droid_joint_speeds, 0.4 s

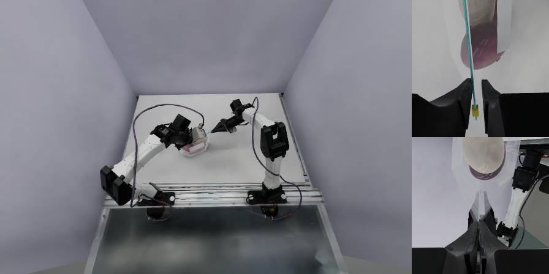R joints 19 118 93 -56 -58 82, 333 -19 173, -21 83 -52, -89 -39 -26, 2. L joints -37 78 73 -58 -1 34, 254 143 186, 37 -26 -89, -89 -36 -26, 13. Camera -152 13 951, 50 1 -87, -1 -100 -2

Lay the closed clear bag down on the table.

[0.00, 0.00, 0.00, 0.00, 0.00, 0.00, 1.00, -0.01, -0.01, -0.01, 0.01, -0.01, -0.01, 1.00]
